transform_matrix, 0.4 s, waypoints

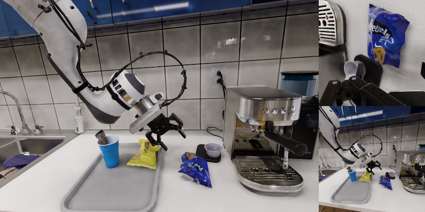R 543 -263 113, 3 -60 -80, -6 80 -60, 87. Camera -3 -337 414, 94 22 -25, 21 -97 -7
matrix: -0.998 -0.056 0.028 0.543 -0.061 0.798 -0.599 -0.263 0.011 -0.599 -0.800 0.113; gripper: 0.087

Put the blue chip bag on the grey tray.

matrix: -0.999 -0.045 0.031 0.519 -0.054 0.796 -0.603 -0.304 0.003 -0.604 -0.797 0.047
